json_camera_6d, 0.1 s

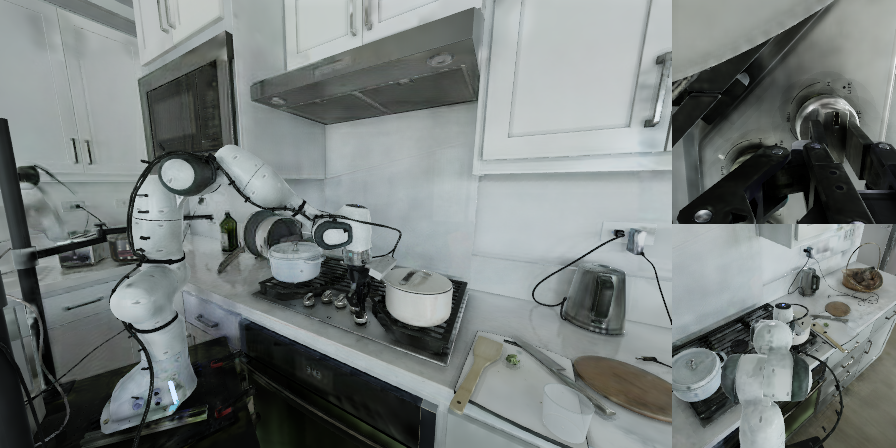R 80 283 811, 7 98 18, -53 19 -82, 16. Camera 459, -1 -99 -16
{"arm": {"position": [0.080, 0.283, 0.811], "rotation": [0.844, 0.040, -0.534, -0.531, 0.193, -0.825], "gripper": 0.016}}

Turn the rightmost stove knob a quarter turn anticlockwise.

{"arm": {"position": [0.080, 0.279, 0.809], "rotation": [0.835, 0.056, -0.547, -0.545, 0.211, -0.811], "gripper": 0.036}}
